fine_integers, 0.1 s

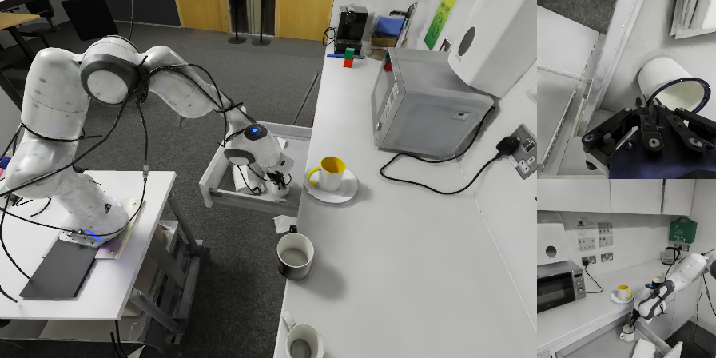R 658 182 -115, 30 16 -94, -22 97 10, 9. Camera 601 -458 629, -1 68 -74, 100 1 0
65808,18237,-11482,-2840,28009,1929,919

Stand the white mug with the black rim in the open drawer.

66294,18415,-11425,-2883,27917,2028,18
